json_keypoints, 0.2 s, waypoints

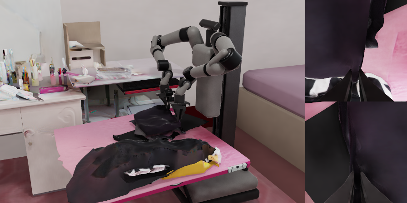R 237 -15 111, -8 30 -95, 99 -12 -12, 9. L 253 176 114, 7 17 -98, -99 10 -6, 9. Camera 955 1703 825, -32 -88 -34, -94 34 0
{"right": {"points": [246.6, -50.8, 225.3, 222.8, -13.3, 112.8, 251.3, -16.7, 109.4]}, "left": {"points": [243.9, 155.1, 231.8, 238.2, 177.0, 113.0, 267.0, 174.1, 114.7]}}

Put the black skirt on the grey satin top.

{"right": {"points": [242.2, -46.4, 214.7, 224.3, -7.5, 102.2, 244.0, -9.6, 100.1]}, "left": {"points": [243.4, 155.6, 221.0, 243.3, 177.9, 102.6, 263.1, 176.0, 104.0]}}
